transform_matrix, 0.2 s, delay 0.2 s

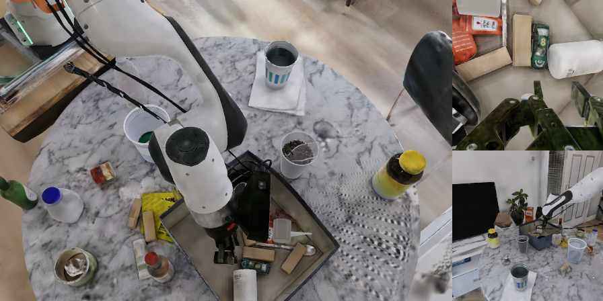R 825 -140 101, 34 -7 -94, 53 -81 25, 38. Camera 914 -271 897, -29 34 -89, 76 65 0
matrix: 0.775 0.531 0.344 0.825 0.584 -0.809 -0.066 -0.140 0.243 0.252 -0.937 0.101; gripper: 0.038

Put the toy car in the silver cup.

matrix: 0.791 0.499 0.355 0.830 0.545 -0.838 -0.037 -0.137 0.278 0.223 -0.934 0.087
